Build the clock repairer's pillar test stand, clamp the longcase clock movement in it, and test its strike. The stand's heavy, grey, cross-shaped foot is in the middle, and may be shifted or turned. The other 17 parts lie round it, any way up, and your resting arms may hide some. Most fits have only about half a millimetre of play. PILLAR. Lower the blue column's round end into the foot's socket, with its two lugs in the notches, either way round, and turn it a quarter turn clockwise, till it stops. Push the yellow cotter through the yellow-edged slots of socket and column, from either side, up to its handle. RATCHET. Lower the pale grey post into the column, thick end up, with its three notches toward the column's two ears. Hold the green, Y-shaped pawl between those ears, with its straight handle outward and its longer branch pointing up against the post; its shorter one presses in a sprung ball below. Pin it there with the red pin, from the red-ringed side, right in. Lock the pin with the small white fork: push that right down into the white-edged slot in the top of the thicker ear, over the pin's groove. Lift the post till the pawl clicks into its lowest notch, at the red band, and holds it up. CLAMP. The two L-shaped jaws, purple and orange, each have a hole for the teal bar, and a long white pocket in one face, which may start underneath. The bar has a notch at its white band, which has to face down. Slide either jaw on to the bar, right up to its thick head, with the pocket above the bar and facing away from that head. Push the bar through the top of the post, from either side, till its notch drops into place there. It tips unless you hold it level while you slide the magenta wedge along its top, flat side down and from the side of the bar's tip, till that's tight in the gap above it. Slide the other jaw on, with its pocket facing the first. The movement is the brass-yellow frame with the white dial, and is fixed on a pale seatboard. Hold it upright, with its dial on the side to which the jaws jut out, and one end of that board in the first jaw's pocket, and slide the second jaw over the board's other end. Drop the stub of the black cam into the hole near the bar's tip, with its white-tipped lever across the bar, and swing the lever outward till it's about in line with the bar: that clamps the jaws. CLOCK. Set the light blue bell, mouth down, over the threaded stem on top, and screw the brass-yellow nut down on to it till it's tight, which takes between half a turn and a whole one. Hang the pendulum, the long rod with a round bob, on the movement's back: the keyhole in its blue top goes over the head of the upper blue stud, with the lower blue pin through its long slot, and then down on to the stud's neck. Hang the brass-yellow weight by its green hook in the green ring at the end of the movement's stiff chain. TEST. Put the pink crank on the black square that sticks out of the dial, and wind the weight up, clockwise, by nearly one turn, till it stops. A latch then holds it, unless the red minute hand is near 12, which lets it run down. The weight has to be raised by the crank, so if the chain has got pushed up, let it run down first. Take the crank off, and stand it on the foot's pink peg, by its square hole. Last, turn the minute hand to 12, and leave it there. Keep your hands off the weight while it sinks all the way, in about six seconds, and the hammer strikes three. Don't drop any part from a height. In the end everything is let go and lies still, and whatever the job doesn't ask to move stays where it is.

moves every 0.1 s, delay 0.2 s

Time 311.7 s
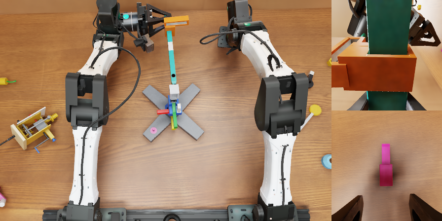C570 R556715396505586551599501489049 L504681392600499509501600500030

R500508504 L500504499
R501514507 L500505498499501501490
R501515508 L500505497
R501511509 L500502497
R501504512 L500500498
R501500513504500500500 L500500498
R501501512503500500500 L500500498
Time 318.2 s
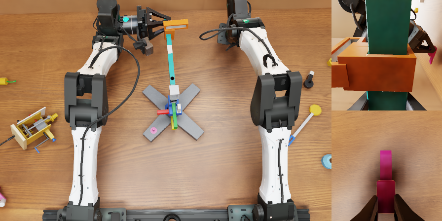C570 R557718402505586551599500489017 L503683390600500508500600499030

R500503499 L503499495
R500503499 L503499496
R500502499 L503499496
R500503499 L503498497
R500503499 L503498497
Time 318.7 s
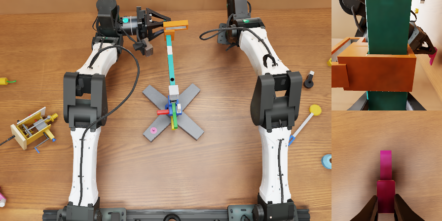C570 R557718402505586551599500489017 L503683389600500508500600499030

R500503499 L503498497
R500503499 L503499498
R500502499
hold
hold
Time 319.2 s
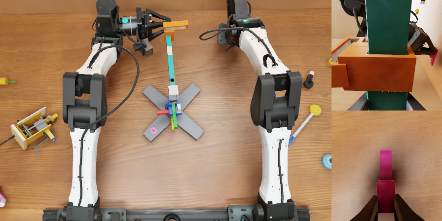C570 R557719402505586550599500489017 L503682388600500508500600499030

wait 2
L498498496502499499490
L496497491503498498490
L498499484
L501505481
L502508480497500501490
L503506479
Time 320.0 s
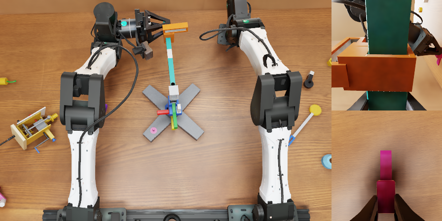C570 R557719402505586550599500489017 L503680384599498510502600504030

L505502477500501501490
L506501477
L507501476
L509504471499505500490
L514504463499509501490
